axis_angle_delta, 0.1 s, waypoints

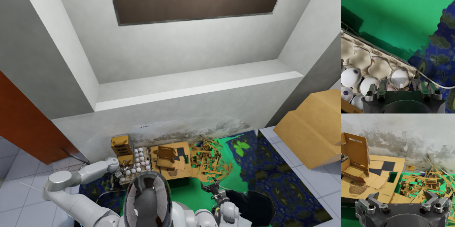R 307 -338 394, 80 20 -57, 27 -96 3, 97. L 381 365 231, -1 0 -100, -66 75 0, 51. Camera -56 -60 1543, 68 -1 -74, -3 -100 0

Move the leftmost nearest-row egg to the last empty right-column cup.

left position: 0.0 0.1 -0.2; rotation: 0.21 -0.39 0.90 0.6; gripper: 3.1
